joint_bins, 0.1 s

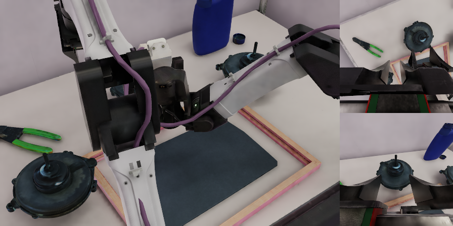R joints 53 139 97 36 66 4, 471 67 122, 97 -23 -4, -23 -97 3, 89. L joints -12 123 134 -64 4 5, 495 200 229, 55 -18 -82, -31 -95 0, 32. Camera -191 418 705, 62 -39 -68, -53 -85 0

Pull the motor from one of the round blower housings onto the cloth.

125 134 133 130 125 127 255 128 128 128 128 128 128 89
